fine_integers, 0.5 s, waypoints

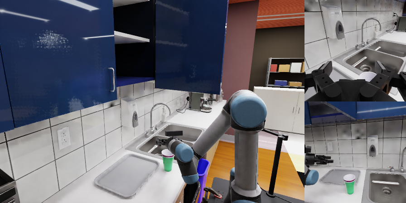R 430 -14 288, 65 -74 -20, -76 -65 -4, 85. Camera 44 898 746, 45 -86 -22, -88 -47 0
43049,-1436,28767,19077,-9137,15811,8462

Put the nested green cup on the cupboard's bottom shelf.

40282,-6262,9265,20136,-9562,14182,8478
